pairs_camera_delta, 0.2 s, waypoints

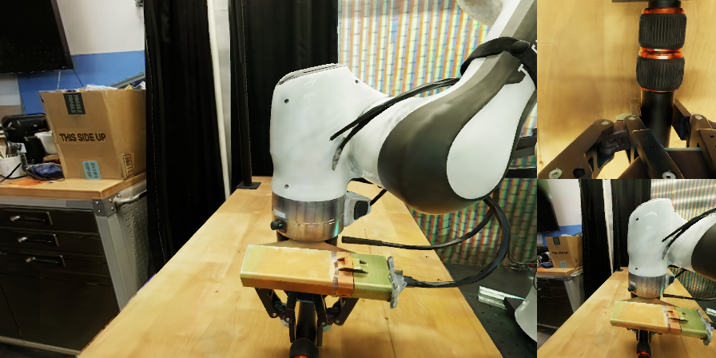R 53 217 383, 4 95 29, -98 -1 18, 29. Camera 360, -4 -95 -30

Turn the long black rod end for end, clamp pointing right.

position x=-9 y=+7 z=-1 rotation rx=+0.5 ry=+1.4 rz=+0.8 grip=-29
